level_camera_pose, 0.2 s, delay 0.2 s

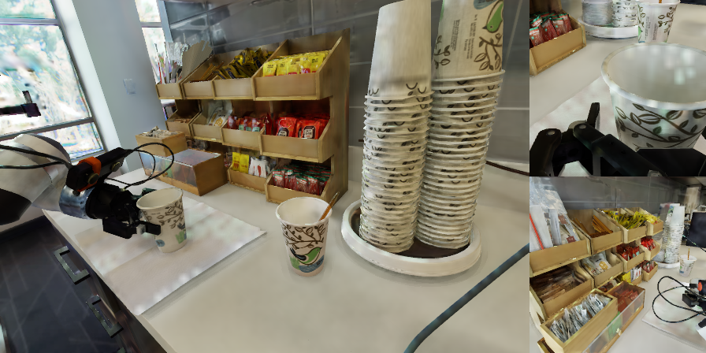R -226 270 472, 95 26 -16, -17 -1 -99, 88. Camera 335, -4 39 92, 99 11 0
R444568368595526484483499401088

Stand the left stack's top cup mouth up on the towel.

R444567368595526484484499401088
